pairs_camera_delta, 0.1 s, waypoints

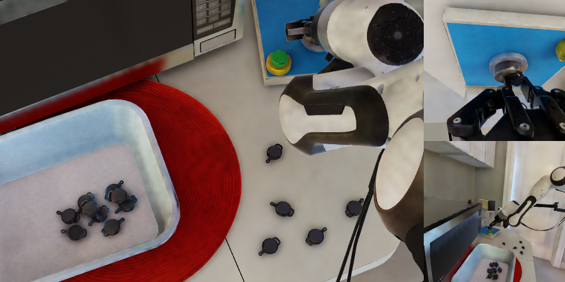R 167 -190 1115, -12 -20 97, -98 15 -9, 22. Camera 954, 0 -47 -88

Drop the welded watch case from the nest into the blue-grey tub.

position x=+15 y=+20 z=-58 rotation rx=-0.4 ry=+0.8 rz=+0.2 grip=-8
